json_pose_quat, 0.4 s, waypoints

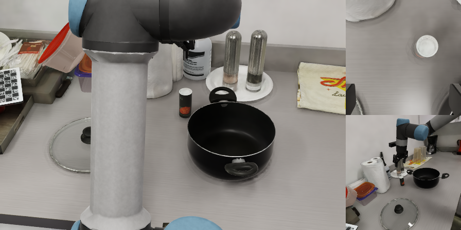R 683 138 244, 24 0 -97, 0 -100 0, 85. Camera -498 -22 940, 79 10 -60, 12 -99 0
{"arm": {"position": [0.683, 0.138, 0.244], "rotation": [0.001, -0.993, 0.000, -0.122], "gripper": 0.085}}

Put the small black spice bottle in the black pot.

{"arm": {"position": [0.721, 0.093, 0.136], "rotation": [0.001, -0.993, -0.001, -0.120]}}
